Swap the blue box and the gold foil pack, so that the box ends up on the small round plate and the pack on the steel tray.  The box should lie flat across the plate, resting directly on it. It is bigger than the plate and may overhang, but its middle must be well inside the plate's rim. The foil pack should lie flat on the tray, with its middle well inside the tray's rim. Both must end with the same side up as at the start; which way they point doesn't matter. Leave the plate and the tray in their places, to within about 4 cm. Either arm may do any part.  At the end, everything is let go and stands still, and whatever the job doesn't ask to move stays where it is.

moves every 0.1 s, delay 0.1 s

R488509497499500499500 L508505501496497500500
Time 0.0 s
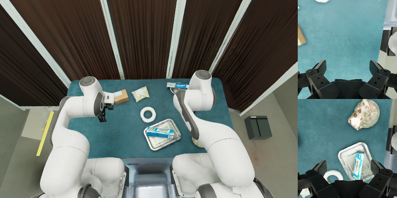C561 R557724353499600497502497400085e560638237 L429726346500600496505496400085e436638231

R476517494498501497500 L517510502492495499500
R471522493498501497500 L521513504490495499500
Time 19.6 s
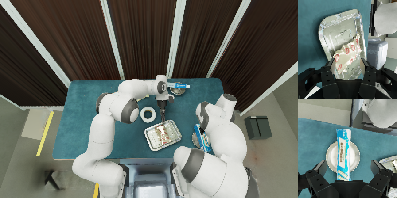C561 R593757325491596473402486483085e549633253 L522778359505564423503423436050e459668330

L499475514500501501505
L499474506
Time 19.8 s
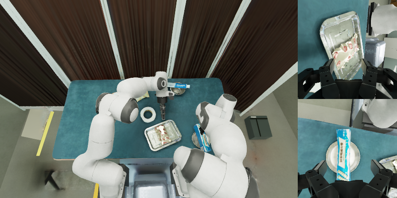C561 R593758325491596473402486483085e549633253 L522771362504564423503423436055e459668330

L499474500
L499472499
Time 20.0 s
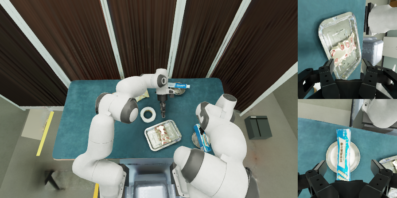C561 R593758325491596473402486483085e549633253 L522767362504563423503423437055e458666329

L498474500501499500516
L498482499500499500516
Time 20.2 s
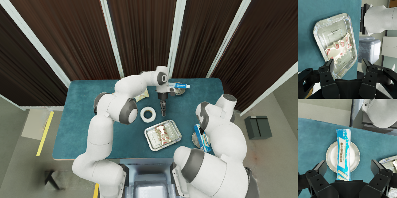C561 R593758325491596473402486483085e549633253 L522760363504564423503423436058e458664327

L499487498500499500513
L500488499500500501505
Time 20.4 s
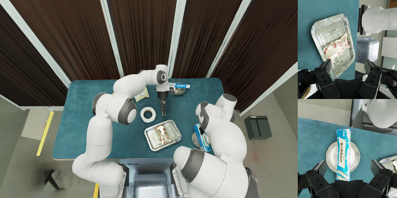C561 R593758325491596473402486483085e549633253 L522758362504564423503423436071e457662326

L500490499500500501514
L499492500500500500514
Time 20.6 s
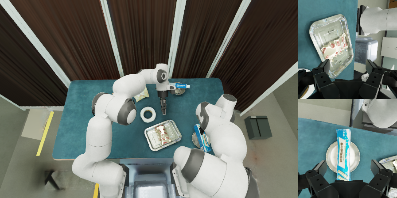C561 R593758325491596473402486483085e549633253 L522756362504564423503423436075e457661326

L499493500500500500511
L499492500
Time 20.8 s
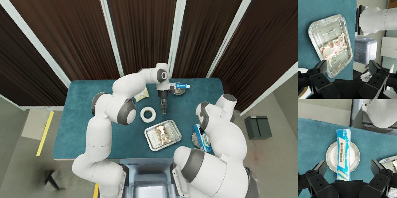C561 R593758325491596473402486483085e549633253 L522754362504564423503423436085e457661325

L499492500
L499493500
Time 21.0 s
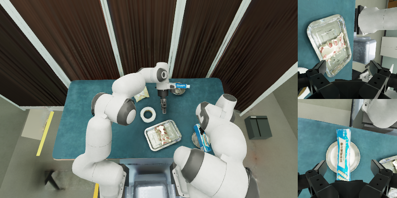C561 R593758325491596473402486483085e549633253 L522753362504564423503423436085e457661325

L499495499
hold
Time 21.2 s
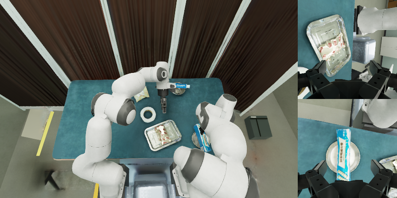C561 R593758325491596473402486483085e549633253 L522752362504564423503423436085e457660325

hold
hold
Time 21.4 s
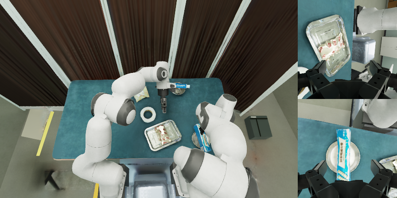C561 R593758325491596473402486483085e549633253 L522752362504564423503423436085e457660325

hold
hold
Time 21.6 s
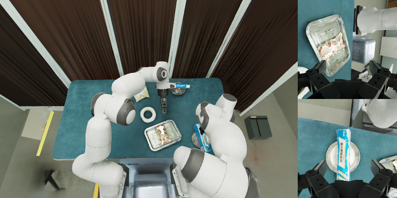C561 R593758325491596473402486483085e549633253 L522752362504564423503423436085e457660325

hold
hold
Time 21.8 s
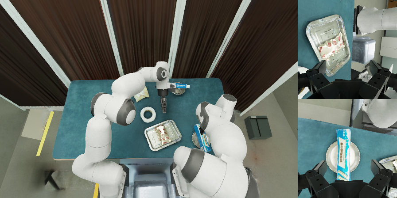C561 R593758325491596473402486483085e549633253 L522752362504564423503423436085e456660325

hold
hold
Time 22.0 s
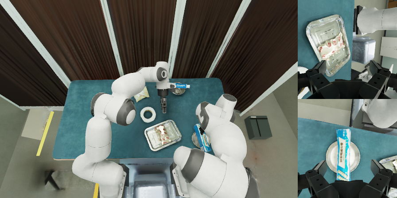C561 R593758325491596473402486483085e549633253 L522752362504564423503423436085e456660325

hold
hold
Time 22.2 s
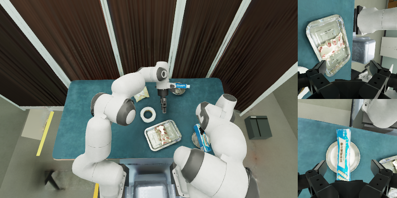C561 R593758325491596473402486483085e549633253 L522752362504564423503423436085e456660325

hold
hold
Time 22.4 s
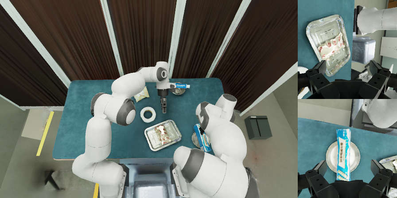C561 R593758325491596473402486483085e549633253 L522752362504564423503423436085e456660325

done
